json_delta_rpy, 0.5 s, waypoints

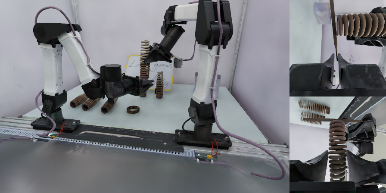R 184 -59 270, -20 55 -81, -93 -37 -2, 48. L 119 -87 191, 89 -46 0, -1 -1 100, 5. Camera -598 -197 403, 92 17 -36, 18 -98 0

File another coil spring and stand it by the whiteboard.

{"right": {"position": {"x": -2.4, "y": -2.4, "z": -1.9}, "rotation": {"roll": -1.2, "pitch": 0.8, "yaw": 0.1}, "grip": 0.04}, "left": {"position": {"x": -5.8, "y": 4.0, "z": 0.0}, "rotation": {"roll": -1.1, "pitch": 0.7, "yaw": 0.9}, "grip": 0.00}}
